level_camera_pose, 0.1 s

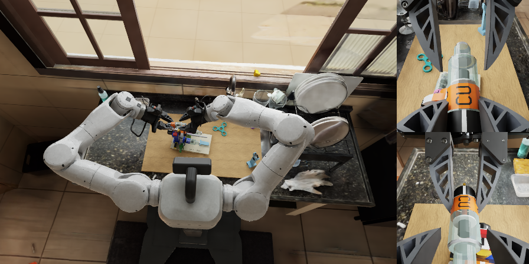R -71 958 549, -80 60 2, 5 3 100, 44. L -119 967 552, 79 61 -5, -6 0 -100, 29. Camera 1209, 1 88 47, 100 -1 0
R482739387420560502505503600044 L470742388579561495494500400029

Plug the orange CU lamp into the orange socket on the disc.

R481740387420560502505502600044 L470742388579562495494500400000
